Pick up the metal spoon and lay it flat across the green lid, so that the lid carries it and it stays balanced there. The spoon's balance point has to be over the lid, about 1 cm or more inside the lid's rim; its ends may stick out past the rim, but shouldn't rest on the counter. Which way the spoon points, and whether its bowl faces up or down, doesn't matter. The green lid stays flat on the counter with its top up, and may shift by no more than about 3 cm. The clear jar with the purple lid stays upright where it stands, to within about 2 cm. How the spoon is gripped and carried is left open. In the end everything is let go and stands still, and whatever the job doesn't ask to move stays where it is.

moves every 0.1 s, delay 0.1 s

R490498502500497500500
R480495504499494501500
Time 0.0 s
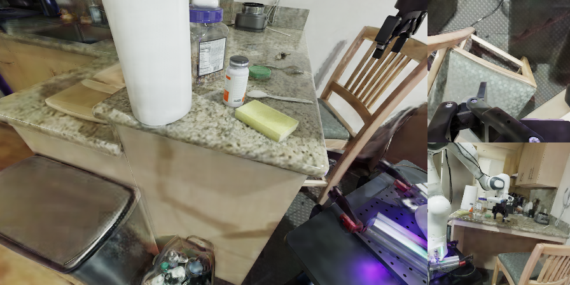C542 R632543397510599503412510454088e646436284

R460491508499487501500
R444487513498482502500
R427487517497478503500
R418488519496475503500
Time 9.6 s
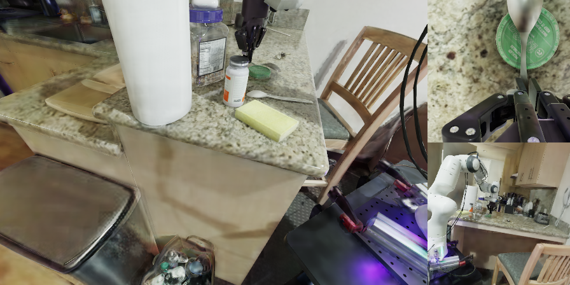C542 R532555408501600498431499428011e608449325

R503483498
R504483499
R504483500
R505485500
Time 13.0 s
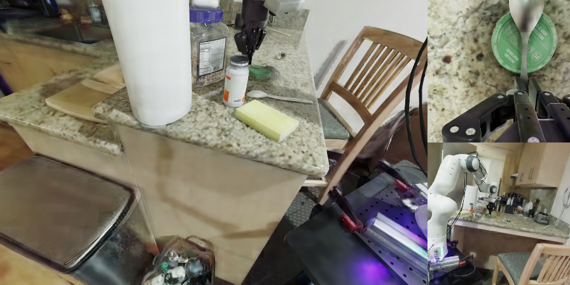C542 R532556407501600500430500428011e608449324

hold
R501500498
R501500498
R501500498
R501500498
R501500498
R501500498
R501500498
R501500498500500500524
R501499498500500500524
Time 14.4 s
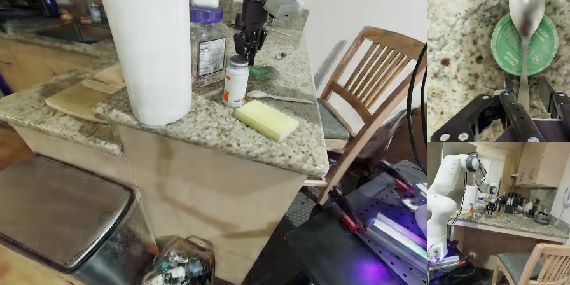C542 R532557407501600500430500428035e608449324

R504466500
R509455498
R517447497
R522443497
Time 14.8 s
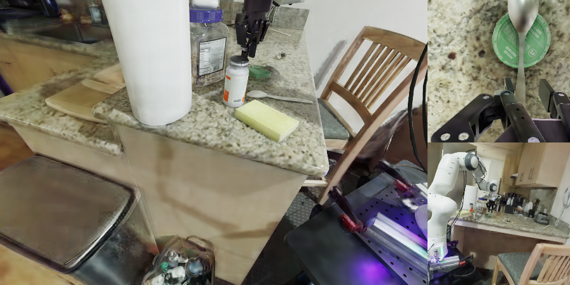C542 R532549406499600502430500429035e611446321

R523451499
R521461499
R517473500498498498500
R513482501498497498500
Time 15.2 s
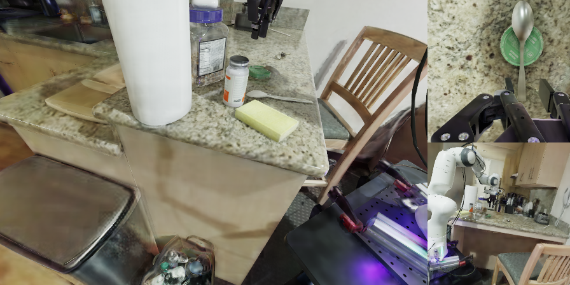C542 R537534405498600502429500430035e617443317

R510490501498497498500
R507495502498497498500
R506497502498497498500
R506498502498497498500
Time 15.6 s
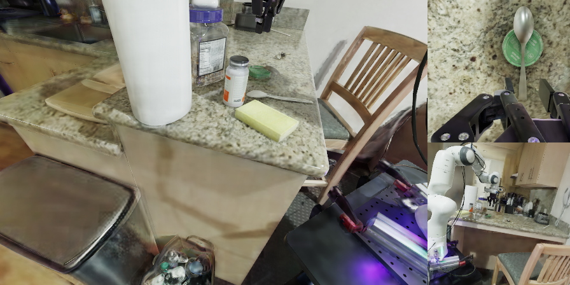C542 R539532405499600502429500430035e618442315

R506498502498497498500
R505498502498497498500
R504497503498498499500
R501497503
R499497503
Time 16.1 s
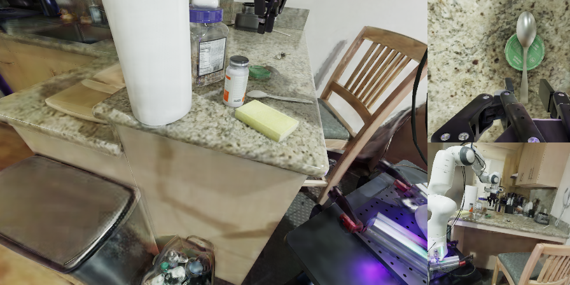C542 R541531405500600500430500429035e618442315

R497499502
R497501501
R497502501
R497503501
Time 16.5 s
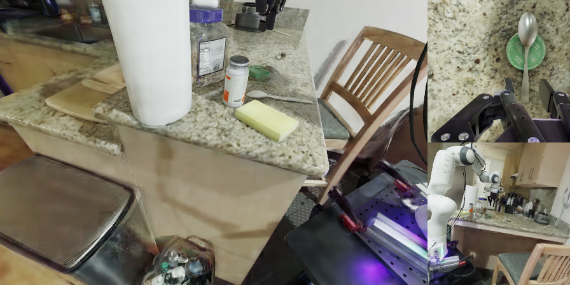C542 R541530406500600500430500428035e618442316

R497503501
R497502500
R498501500
hold
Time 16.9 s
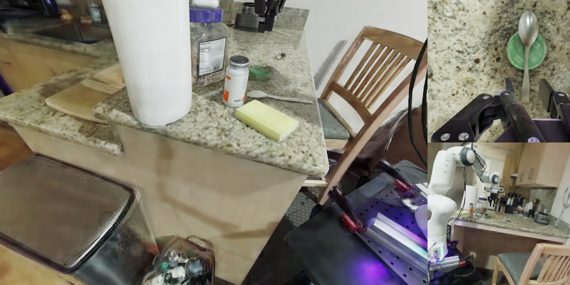C542 R541531406500600500430500428035e618442316

R499499499
R499499499
R499499498
hold
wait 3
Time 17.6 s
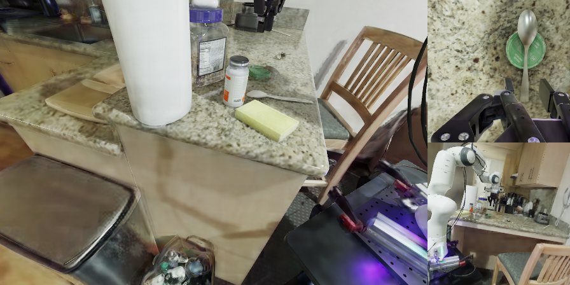C542 R540531406500600500430500428035e618442316

hold
hold
hold
hold
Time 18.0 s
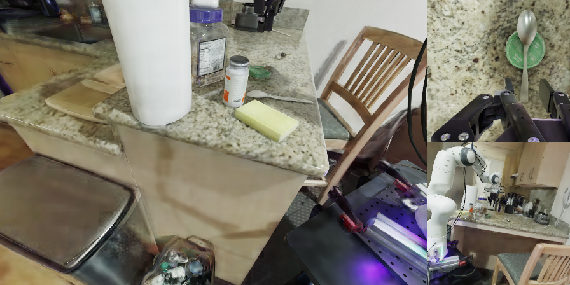C542 R540531406500600500430500428035e618442316

hold
hold
hold
hold
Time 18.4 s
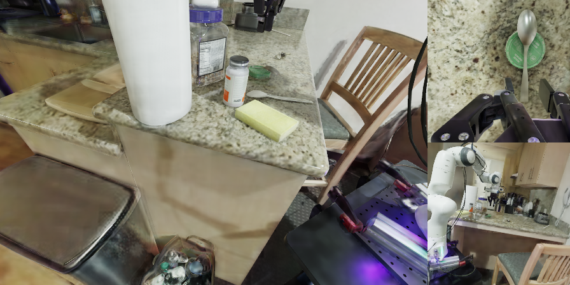C542 R540531406500600500430500428035e618442316

hold
hold
hold
hold
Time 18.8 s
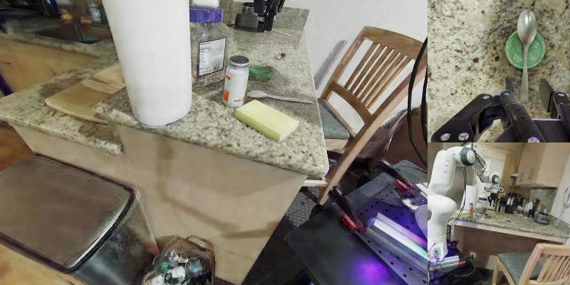C542 R540531406500600500430500428035e618442316

done
